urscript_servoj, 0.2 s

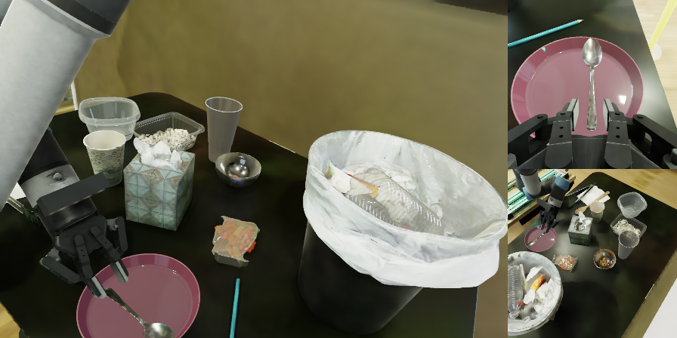R joints -201 -33 155 -235 -131 56, 283 -140 37, 5 -72 -69, -100 -7 0, 31. Camera 128 -482 507, 70 46 -54, 63 -77 15
servoj([-3.5133, -0.5846, 2.7079, -4.1059, -2.2781, 0.9760])
rq_move(163)

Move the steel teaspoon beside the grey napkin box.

servoj([-3.5123, -0.5338, 2.6945, -4.1430, -2.2779, 0.9785])
